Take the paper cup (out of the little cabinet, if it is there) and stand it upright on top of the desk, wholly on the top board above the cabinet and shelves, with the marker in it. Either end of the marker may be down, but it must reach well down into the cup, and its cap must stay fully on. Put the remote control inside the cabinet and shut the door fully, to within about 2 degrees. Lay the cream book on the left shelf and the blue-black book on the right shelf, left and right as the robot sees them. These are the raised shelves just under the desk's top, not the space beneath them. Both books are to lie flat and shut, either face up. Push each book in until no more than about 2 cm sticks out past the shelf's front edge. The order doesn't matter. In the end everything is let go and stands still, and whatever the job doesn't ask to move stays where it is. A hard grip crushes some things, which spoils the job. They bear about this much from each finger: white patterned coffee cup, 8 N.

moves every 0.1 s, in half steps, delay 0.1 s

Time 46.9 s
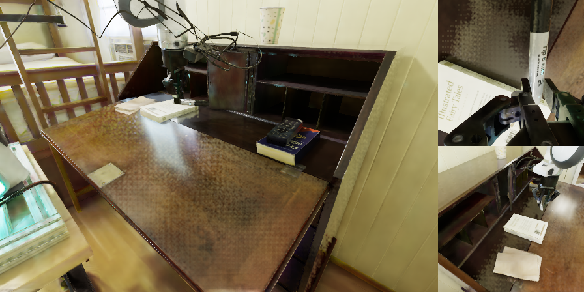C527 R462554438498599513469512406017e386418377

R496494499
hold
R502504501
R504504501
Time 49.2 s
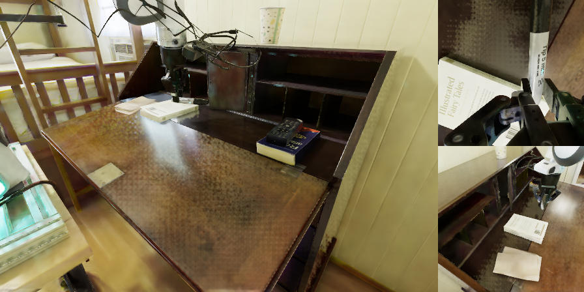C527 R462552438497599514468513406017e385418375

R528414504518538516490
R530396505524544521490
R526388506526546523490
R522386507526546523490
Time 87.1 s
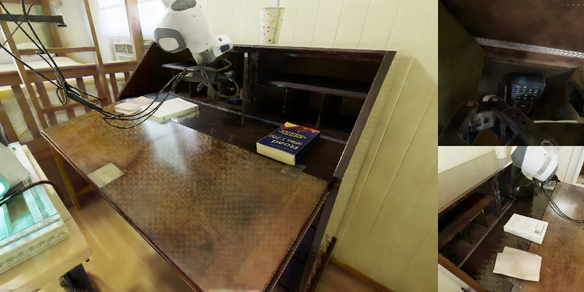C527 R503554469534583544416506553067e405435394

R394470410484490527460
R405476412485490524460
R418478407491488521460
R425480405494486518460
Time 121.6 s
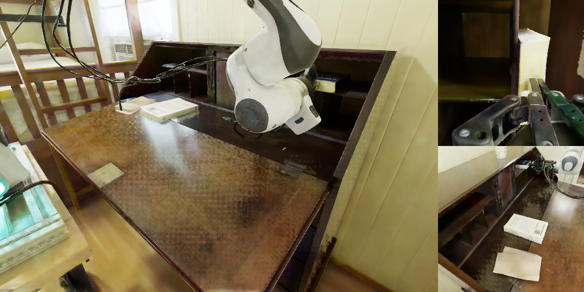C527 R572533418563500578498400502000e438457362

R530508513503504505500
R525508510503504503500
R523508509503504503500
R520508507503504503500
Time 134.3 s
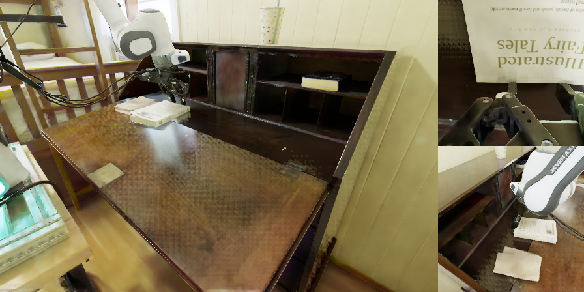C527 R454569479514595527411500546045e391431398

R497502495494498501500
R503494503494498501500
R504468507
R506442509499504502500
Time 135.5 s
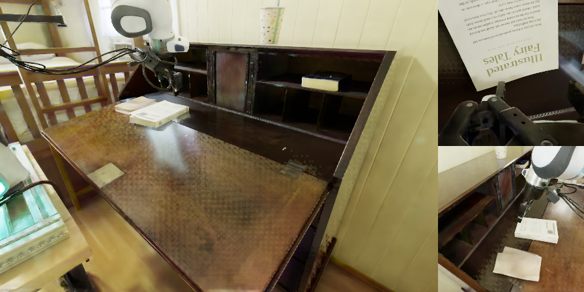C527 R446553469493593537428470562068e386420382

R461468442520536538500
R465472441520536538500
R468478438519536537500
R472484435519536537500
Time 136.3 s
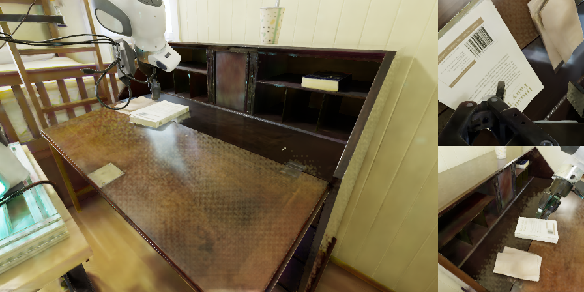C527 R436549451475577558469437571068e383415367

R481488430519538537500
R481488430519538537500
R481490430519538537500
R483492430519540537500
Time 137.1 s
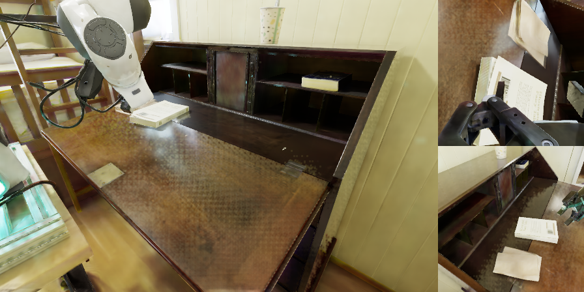C527 R427549432477552582517419556068e382414358

R508570473510522498500
R517576486505516497500
R525572494501512498500
R527566500501512498500
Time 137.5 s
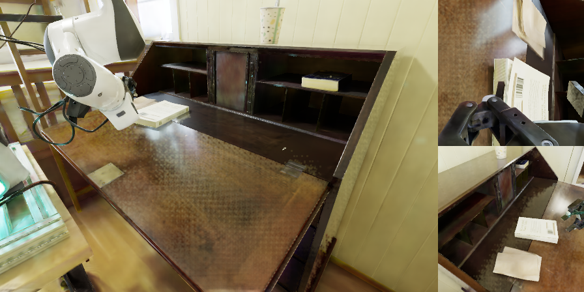C527 R425556429487545589521414546068e389416362

R532560505498508499500
R533554508496506501500
R531548511494502501500
R528544512495502503500
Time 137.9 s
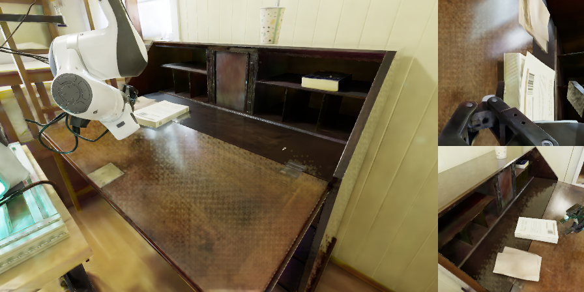C527 R426561430491543590521413544068e395419368

R525542508495502503500
R522542507495502503500
R519542504494502501500
R519542504494502501500
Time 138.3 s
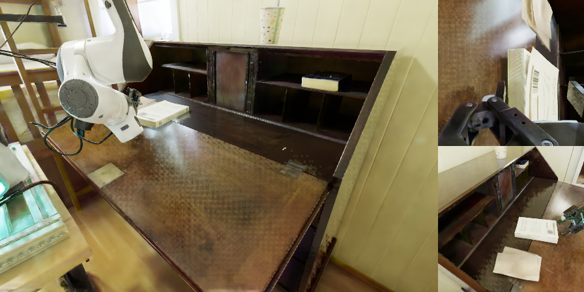C527 R428564432491543590521413543068e398421372

R517538502494500501500
R516532500495500503500
R516528500495502503500
R516526500495502503500
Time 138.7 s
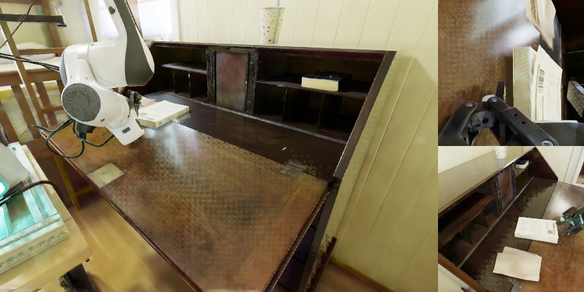C527 R428566432491543590521413544068e400423373

R516524500495502503500
R516524500495502503500
R514522499495502503500
R510518498
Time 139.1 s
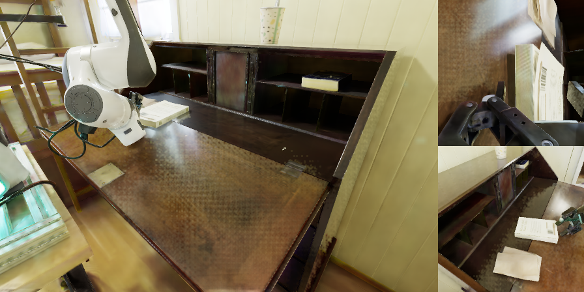C527 R429567432491543590521413544068e401423374

R507510496
R505506497
R505506497
R503500497
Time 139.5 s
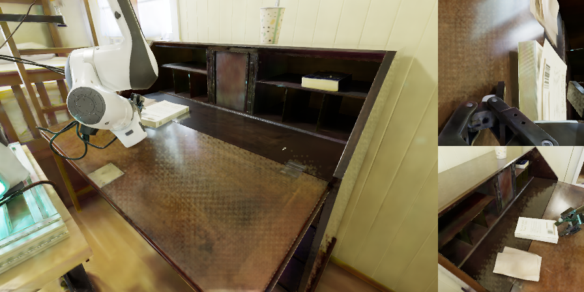C527 R429568432491543590522413544068e402424375

R503494497
R507494502
R512494507
R513494513
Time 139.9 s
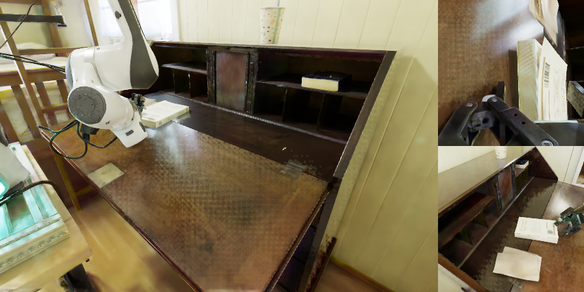C527 R430568433491544590523414544068e402424375

R514494517
R511494520
R510494522
R508494523
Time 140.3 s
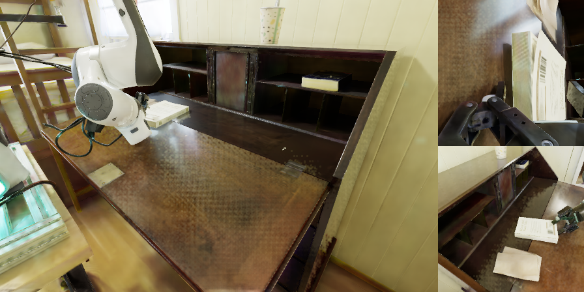C527 R433567435492544589523414545068e402424376

R506494523
R504490526
R504488526
R505480530
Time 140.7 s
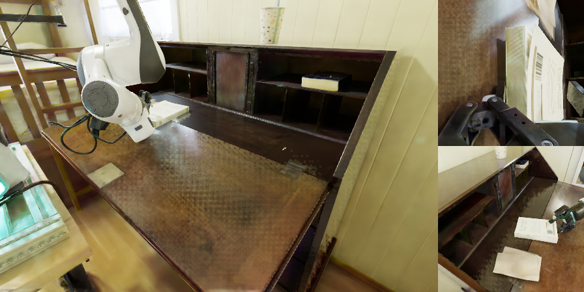C527 R434567437492545589523414545068e402424376

R508474531
R507468539501500498500
R507462548505504497500
R506458558511510493500
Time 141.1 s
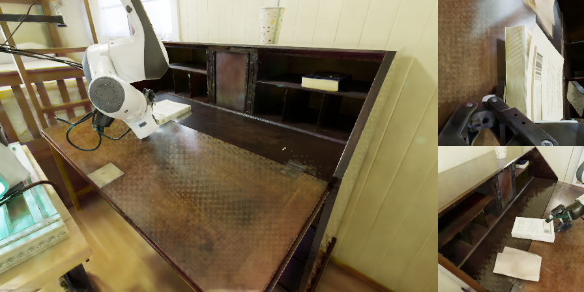C527 R436566441492545589523414546068e401424377

R503458565513512493500
R500458568516514490500
R502458567516514488500
R502458567517514486500
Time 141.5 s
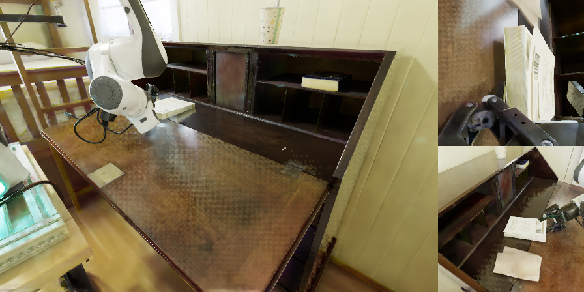C527 R438564450499541591525412540068e400424379

R504458567519514485500
R505460565519512485500
R509464564517512486500
R512470557516508488500
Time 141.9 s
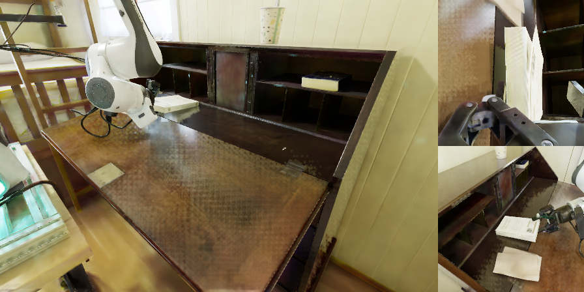C527 R439560461510534594524408531068e398425382

R515472554514506488500
R520476547512504489500
R522478542508502490500
R523482538506500492500
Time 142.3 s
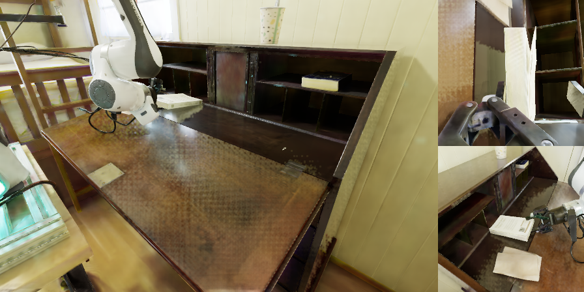C527 R441559468514530594523406526068e399426385

R525482535506500492500
R521482528504500493500
R515482521505500495500
R510482514503500495460
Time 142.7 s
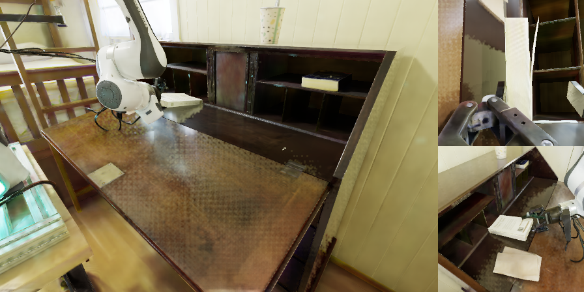C527 R443559471514529595522406525068e399428387

R506482509503500495460
R504482507503500495460
R504480507503500495460
R501482506503500495460
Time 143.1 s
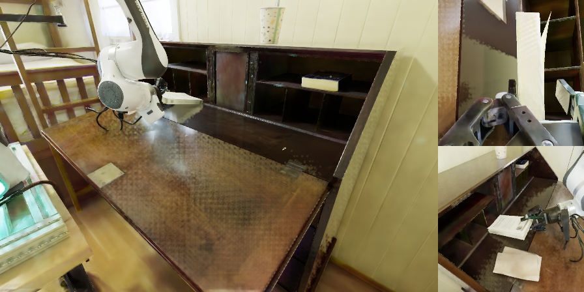C527 R444558472514528595522406525036e400428387

R501484504503500495465
R501486498501500496475
R501488498501500496476
R501488498501500496476
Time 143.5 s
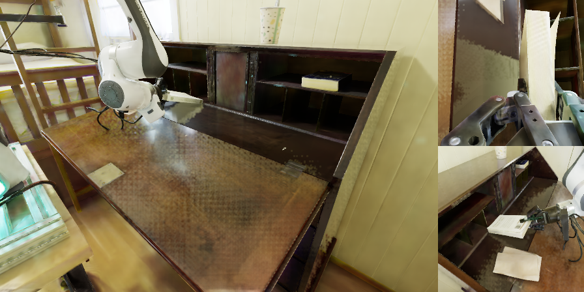C527 R444558473514528595521405525025e400428387

R500488498501500498476
R500488498
R500488498
R500488498
R500488498
R491468488508500492490
R481450480515500486490
R465424484522500480490
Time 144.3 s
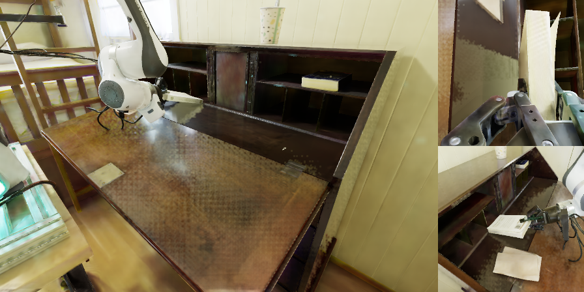C527 R444557473515527595520405524025e399428387

R454404487525500477490
R441388496527500477490
R435378503528500479490
R429374511528500479490
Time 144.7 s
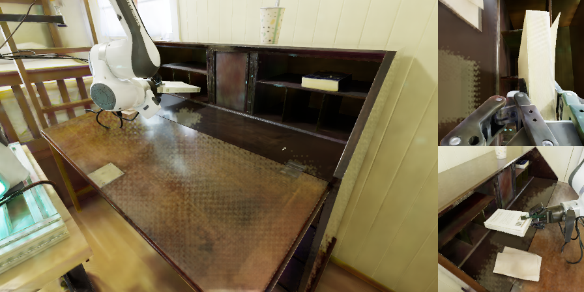C527 R439546474517514598509401512025e395425384

R427372512528500479490
R443402503520500483490
R461434493514500488490
R480460484509502494490
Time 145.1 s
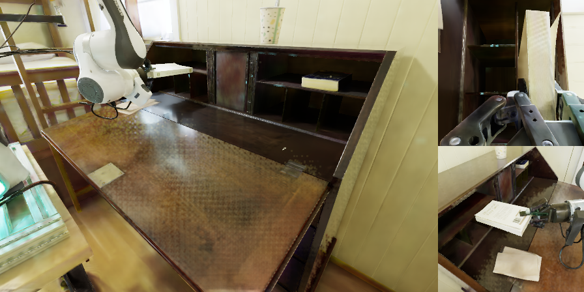C527 R432534478517504598502400503025e390421380

R488474482505502495490
R488478484505500497490
R488478486505500497490
R491480488
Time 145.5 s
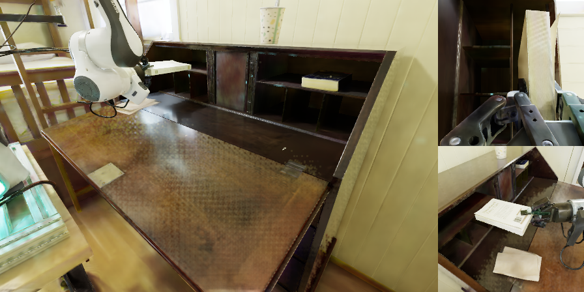C527 R431532477518502598501400502025e388420378

R496484491
R499490494
R501494498
hold
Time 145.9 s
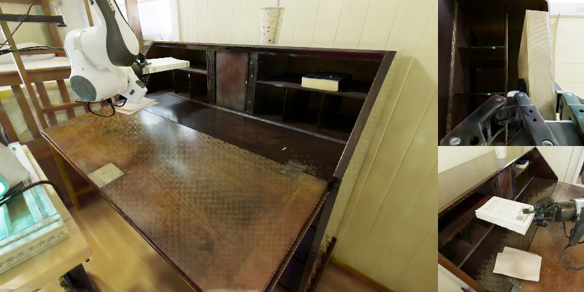C527 R430530475518500598500400500025e387419377

hold
R499504502
R499504502
R499504502
R500504502
R500504502
R500504502
R500504502
R500504502
R500504502
R500504502
R500504502
R500504502
hold
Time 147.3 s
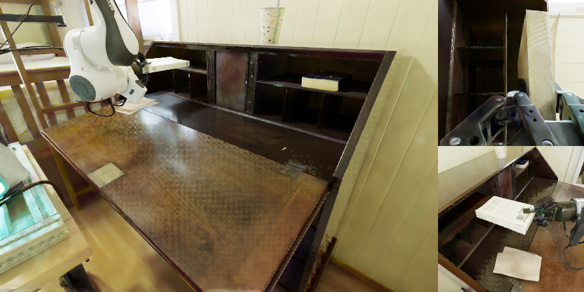C527 R430530475518500598500400500025e387419376

hold
R521502526
R540506548
R546508555
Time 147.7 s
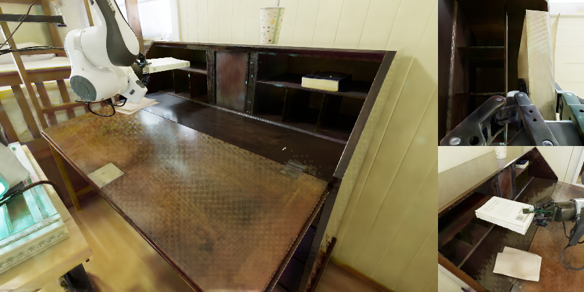C527 R431530476518500598500400500025e388419377

R555514567
R561518574
R558518570497500505490
R562518576497500505490
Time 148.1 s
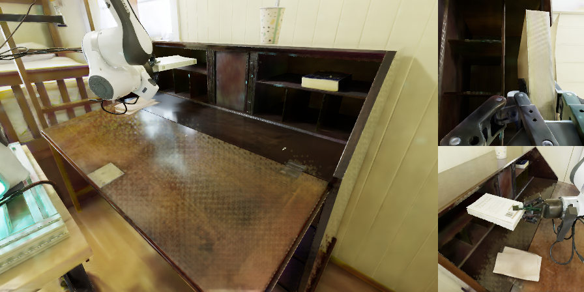C527 R438529485517498598497400499025e392422382

R564518577495500505490
R561518572495500505490
R562518576496500507490
R564520577498500507490
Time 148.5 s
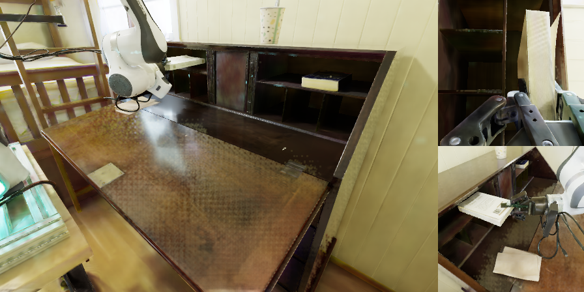C527 R446530494517498598497400499025e395426387

R548520562498500507490
R548524560495500505490
R545528559495500505490
R547530559495500505490
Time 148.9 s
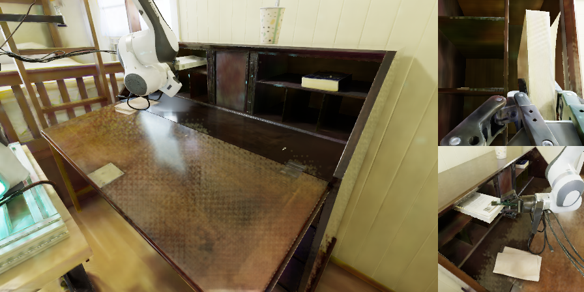C527 R453531503517498598497400499025e399431392

R546530561497500505490
R534528545497500505490
R520522532496500507490
R511518518496500507490
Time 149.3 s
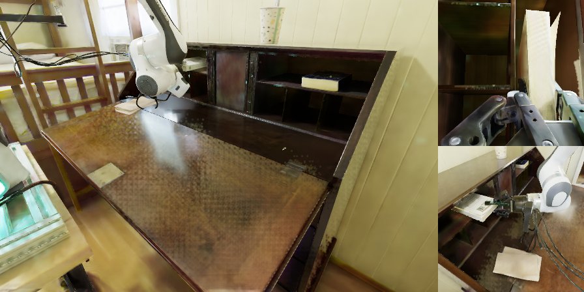C527 R459534509517498598497400498025e402435396

R505512511495500505490
R502508508495500505526
R502508508495500505526
R499506506497500505526
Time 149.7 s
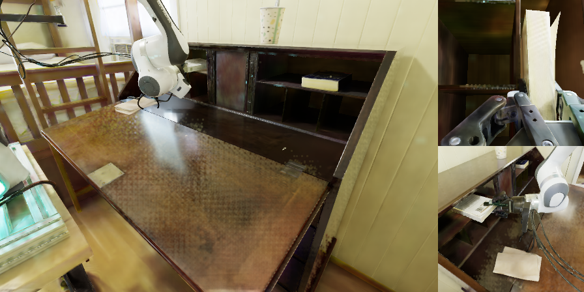C527 R460535510517499598498400499025e403436397

R499506504497500503524
R498512500497500503514
R495514497497500503505
R497512495
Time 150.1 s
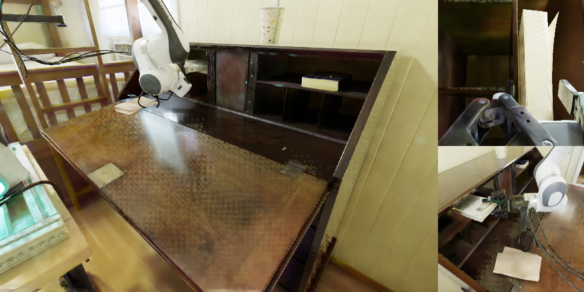C527 R460534512517500598500400500050e403436397

R497510497
R499508496
R499506496
R499502496
